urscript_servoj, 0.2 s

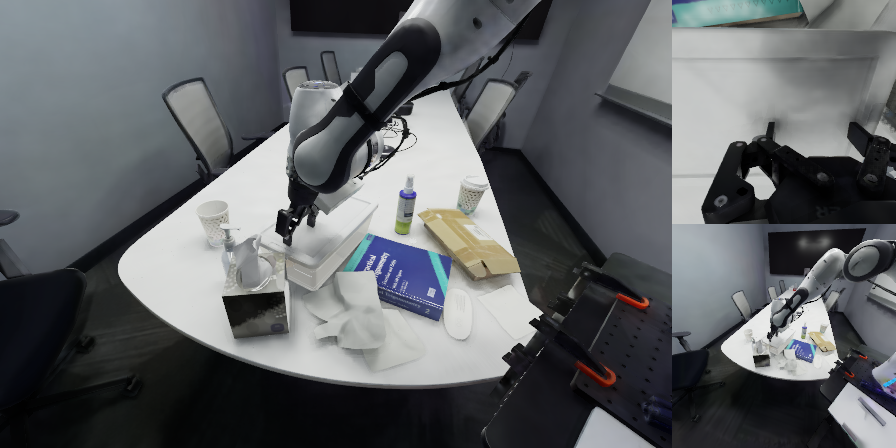R joints 18 55 0 -89 0 154 -2, 690 231 115, 15 7 -99, -32 95 2, 87. Camera 209 520 537, 63 -53 -57, -63 -78 3
servoj([0.3131, 0.9631, -0.0035, -1.5560, 0.0000, 2.6836, -0.0351])
rq_move(2)

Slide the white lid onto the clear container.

servoj([0.3240, 1.0151, -0.0135, -1.4926, -0.0051, 2.6837, -0.0249])
rq_move(1)
